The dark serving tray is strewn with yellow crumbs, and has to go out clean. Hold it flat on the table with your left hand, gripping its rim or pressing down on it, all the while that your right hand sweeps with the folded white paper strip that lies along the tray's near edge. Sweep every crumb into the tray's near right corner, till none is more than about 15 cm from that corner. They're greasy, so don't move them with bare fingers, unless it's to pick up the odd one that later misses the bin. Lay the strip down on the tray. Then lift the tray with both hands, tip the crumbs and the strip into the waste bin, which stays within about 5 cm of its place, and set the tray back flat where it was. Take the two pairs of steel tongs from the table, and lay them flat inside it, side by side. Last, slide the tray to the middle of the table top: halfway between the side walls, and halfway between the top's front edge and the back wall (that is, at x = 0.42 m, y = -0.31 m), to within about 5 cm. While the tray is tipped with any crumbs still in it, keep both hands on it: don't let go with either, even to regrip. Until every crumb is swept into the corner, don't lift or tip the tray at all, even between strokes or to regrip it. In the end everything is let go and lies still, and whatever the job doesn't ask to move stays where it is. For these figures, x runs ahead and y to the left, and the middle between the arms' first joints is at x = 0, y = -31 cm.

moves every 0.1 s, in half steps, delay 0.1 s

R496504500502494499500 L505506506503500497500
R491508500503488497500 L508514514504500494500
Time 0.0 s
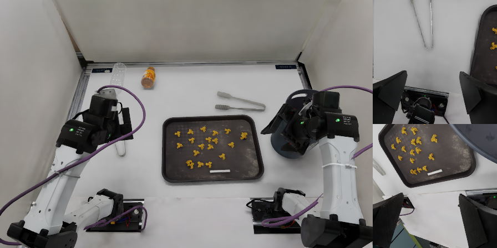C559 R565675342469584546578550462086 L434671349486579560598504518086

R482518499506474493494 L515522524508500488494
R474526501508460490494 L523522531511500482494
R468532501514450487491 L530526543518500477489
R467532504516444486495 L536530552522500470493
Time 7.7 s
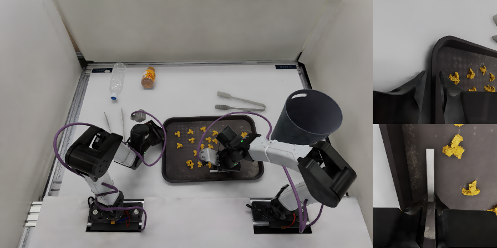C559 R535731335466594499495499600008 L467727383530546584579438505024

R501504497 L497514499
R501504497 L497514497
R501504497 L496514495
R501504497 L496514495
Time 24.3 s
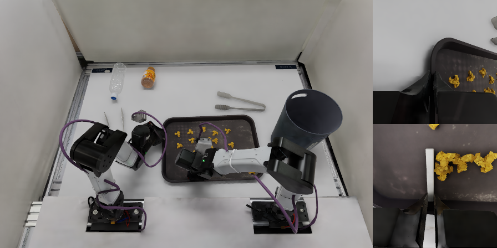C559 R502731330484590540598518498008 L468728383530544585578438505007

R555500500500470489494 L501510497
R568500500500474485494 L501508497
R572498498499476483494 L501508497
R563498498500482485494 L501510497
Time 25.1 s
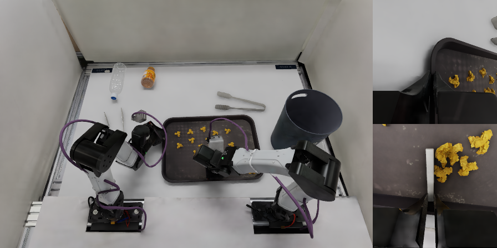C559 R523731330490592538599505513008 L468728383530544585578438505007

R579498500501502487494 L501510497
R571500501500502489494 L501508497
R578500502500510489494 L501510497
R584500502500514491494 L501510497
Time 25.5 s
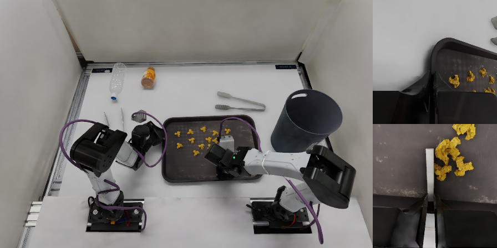C559 R532730331494592539599503510008 L468728383530544585578438505007

R571502501499512492494 L501510497
R576500503499518494494 L501510497
R576500503499522494494 L501508497
R587502503499530494494 L501508497
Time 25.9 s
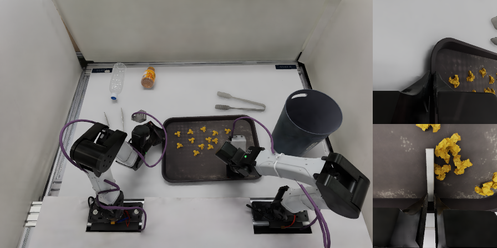C559 R542730331499592539600502499008 L468728383530544585578438505007

R589500504500532496494 L501508497
R573500502499526494494 L501510497
R555500501499520494494 L501510497
R515488504499510494494 L501510497
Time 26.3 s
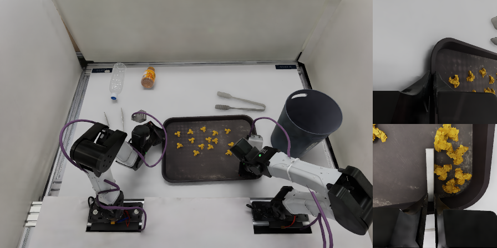C559 R554730332505592538599501483008 L468728383530544585578438505007

R487476506500504496494 L501508497
R473452514 L501508497
R464430527 L501508497
R470440527 L501510497
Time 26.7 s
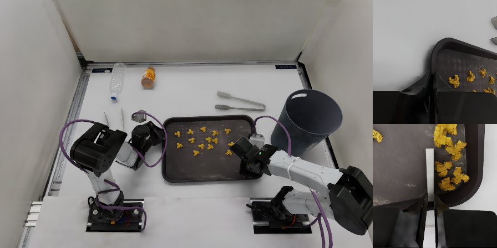C559 R552726332507593537599500483008 L468728383530544585578438505007

R484462518504504498494 L501508497
R498486505502504495494 L501508497
R500494504502504495494 L501508497
R496492511 L501508497
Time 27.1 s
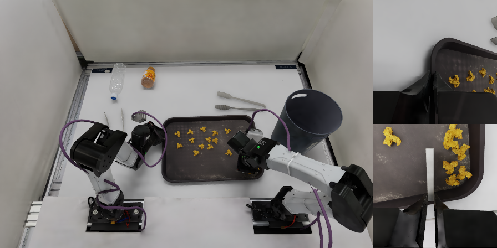C559 R550722333507593536598499482008 L468728383530544585578438505007

R493490514 L501510497
R493490514 L501508497
R492490512 L501510497
R494494507 L501510497
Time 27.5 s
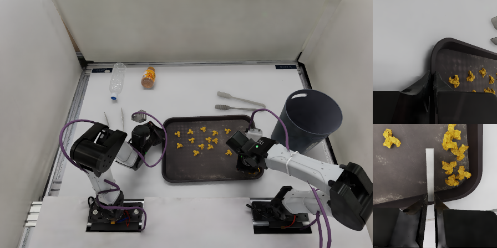C559 R550721334509592538598499481008 L468728383530544585578438505007

R497498503 L501508497
L501508497
L501510497
L501510497
R482500504499496503494 L501508497
R465500509500494504494 L501508497
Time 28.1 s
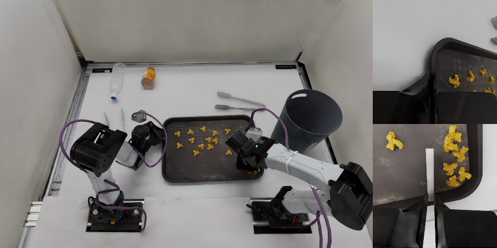C559 R550721335509592538598499481008 L468728383530544585578438505007

R437500515500490509494 L501510497
R415500521501490513494 L501510497
R406500525501490517494 L501508497
R399500524500488520494 L501508497
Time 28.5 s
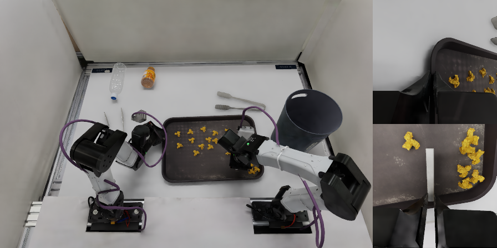C559 R540722337506592539599499486008 L468728383530544585578438505007

R399500524500488520494 L501508497
R395500521498488521494 L501508497
R393500520498486521494 L501510497
R392500518496486521494 L501510497
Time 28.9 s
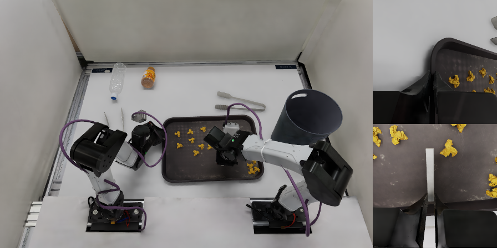C559 R527722342499592540600504492008 L468728383530544585578438505007

R394500517496486521494 L501508497
R393498515496486521494 L501508497
R393498515496486521494 L501508497
R395498515496484520494 L501508497
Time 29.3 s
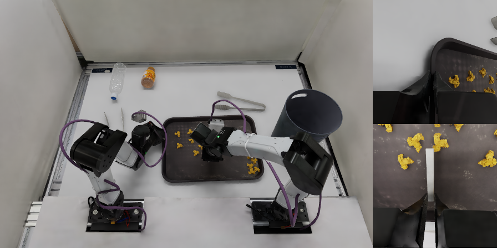C559 R512722345491591540599511498008 L468728383530544585578438505007

R395498515496484520494 L499508498
R395500515496482520494 L501510497
R397500514496482520494 L501510497
R397498514497480519494 L501508497
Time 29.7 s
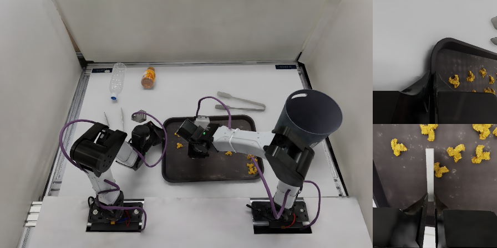C559 R498723349483591539599517502008 L468728383530544585578438505007

R397498514497480519494 L501508497
R396496512497478519494 L501508497
R409516508497480517494 L501510497
R421534505496482515494 L501510497
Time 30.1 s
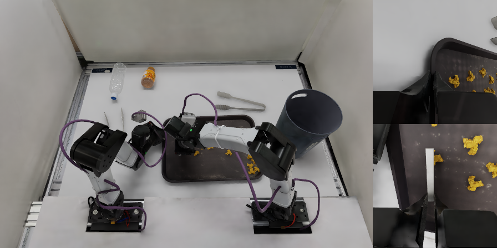C559 R484723353475589538597523508008 L468728383530544585578438505007

R451540498496486511494 L501508497
R469534494498490510494 L501508497
R479520492498492510494 L501508497
R487518491500494511494 L501510497
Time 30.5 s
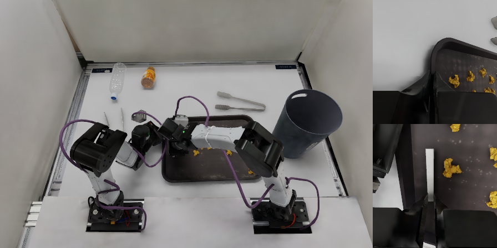C559 R479729354473589537596525510008 L468728383530544585578438505007

R506518484498498505494 L501510497
R524514480496502502494 L501510497
R550502475496512502494 L501510497
R576498470497520499494 L501510497
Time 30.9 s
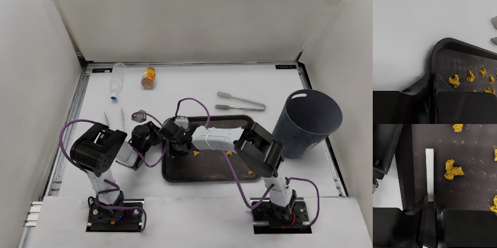C559 R480730353472588538596527509008 L468728383530544585578438505007

R575498471496518495494 L501510497
R581500475496522491494 L501508497
R582502478497526488494 L501508497
R578500478498522490494 L501510497
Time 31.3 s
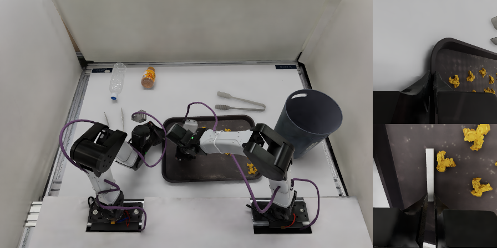C559 R489730349477589540597525499008 L468728383530544585578438505007

R591502474497524484494 L501510497
R598502474496528482494 L501508497
R584502477497524484494 L501510497
R596502474496526482494 L501508497
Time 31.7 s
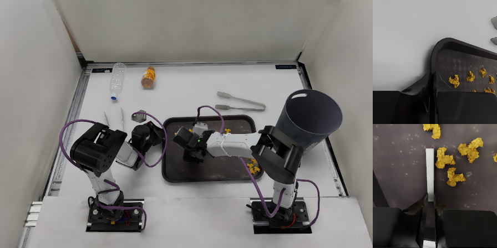C559 R499731347488590541597519488008 L468728383530544585578438505007

R600502473495528480494 L501508497
R590502475494522483494 L501510497
R598500474494524481494 L501510497
R603502471493528479494 L501508497
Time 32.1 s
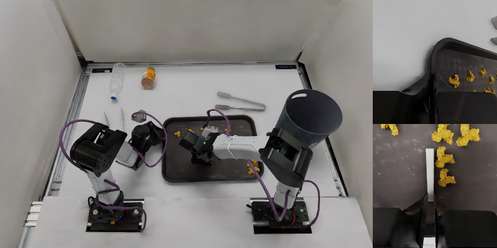C559 R508731344498591541597512478008 L468728383530544585578438505007

R590500475494524483494 L501508497
R600500475494526481494 L501510497
R607500474494530483494 L501508497
R593500478493526485494 L501508497
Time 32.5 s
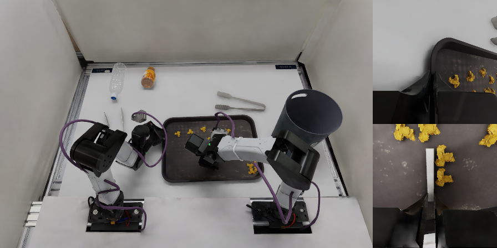C559 R518731341508592539594506467008 L468728383530544585578438505007

R600498475494526487494 L501510497
R603500471495528489494 L501508497
R587500474496522491494 L501510497
R589498473497524493494 L501508497
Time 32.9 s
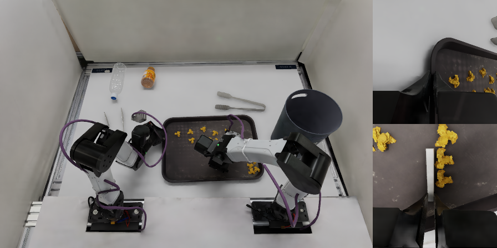C559 R530730338516592536590502456008 L468728383530544585578438505007

R588500476498524495494 L501508497
R601504470498526495494 L501510497
R608504467495526494494 L501508497
R592504470495520494494 L501508497
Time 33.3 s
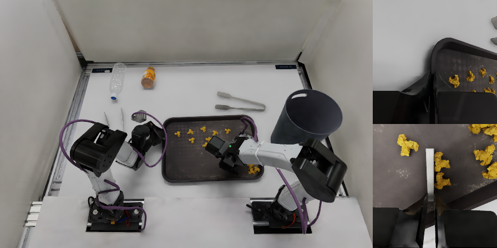C559 R540730336519592535584502446008 L468728383530544585578438505007

R574506473495516494494 L501510497
R536494484495508494494 L501510497
R508482494495506494494 L501510497
R493460508495504494494 L501508497
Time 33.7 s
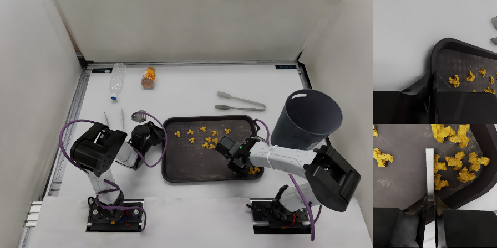C559 R545729335522592533581501442008 L468728383530544585578438505007

R482440519496504495494 L501508497
R494454511496502495494 L501510497
R512478497494502492494 L501510497
R525502482491502489494 L501508497
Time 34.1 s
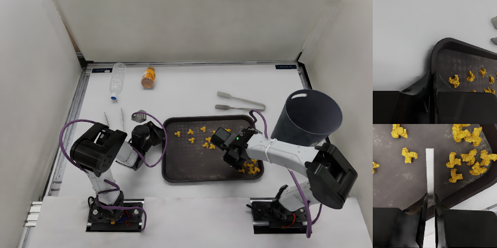C559 R540721339520592534581504441008 L468728383530544585578438505007

R525506482493502490494 L501510497
R521506488494502492494 L501510497
R518504492495502494494 L501510497
R516504493496502495494 L501510497
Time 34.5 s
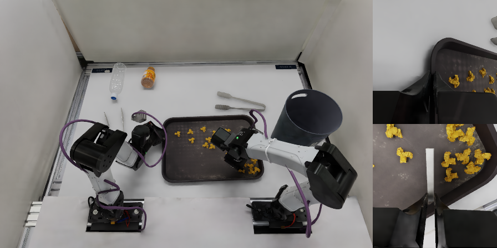C559 R541721338523592532581501441008 L468728383530544585578438505007

R512504492 L501508497
R509504496 L501508497
R507504497 L501508497
R505504498 L501510497
